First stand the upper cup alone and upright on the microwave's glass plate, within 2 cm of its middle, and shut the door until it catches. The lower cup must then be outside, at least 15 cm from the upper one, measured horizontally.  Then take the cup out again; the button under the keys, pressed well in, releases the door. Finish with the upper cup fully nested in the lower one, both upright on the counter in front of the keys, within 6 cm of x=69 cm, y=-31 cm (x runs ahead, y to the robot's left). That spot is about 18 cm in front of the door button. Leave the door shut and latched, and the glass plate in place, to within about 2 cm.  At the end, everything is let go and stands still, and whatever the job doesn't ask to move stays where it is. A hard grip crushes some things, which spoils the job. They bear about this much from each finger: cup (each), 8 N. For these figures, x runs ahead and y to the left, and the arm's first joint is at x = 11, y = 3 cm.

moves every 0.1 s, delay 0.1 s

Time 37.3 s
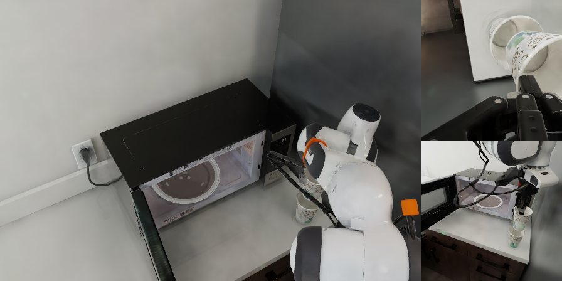C546 R590753442494599515463483591002e559654321

hold
hold
R484500497
R470500494
R456500491
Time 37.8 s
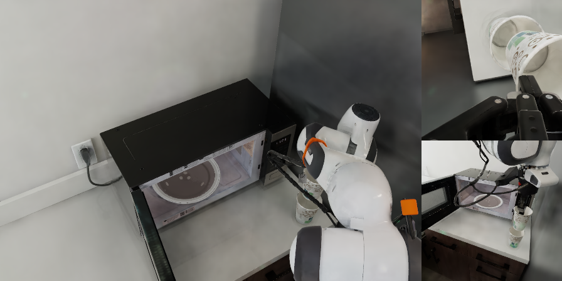C546 R589753442494599515463484592002e559654321

R459500490
R457499487
R456499486
R453499485503500502498
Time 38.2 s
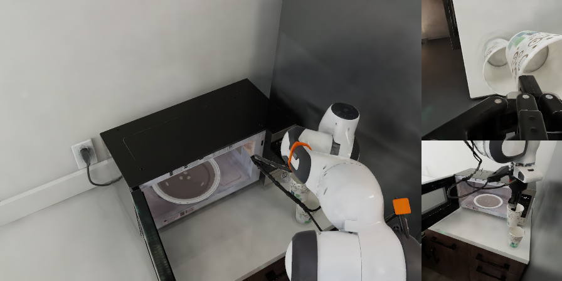C546 R577754441495599513463486592002e557654320

R460499486503500502498
R460504486504500502498
R460510487504500502498
R456515486504500502498
